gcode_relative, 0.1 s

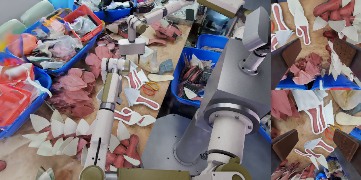R 532 -203 215, 1 0 -100, -86 -51 -1, 73. L 463 167 280, 0 0 -100, 5 100 0, 69. Camera 175 547 1073, 24 -53 -81, -91 -41 0

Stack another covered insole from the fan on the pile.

T1 G91 G1 X2.9 Y6.7 Z-22.8 A-1.0 B1.4 C1.2 S73.5
T2 G91 G1 X0.0 Y0.0 Z0.0 A0.0 B0.0 C0.0 S67.6
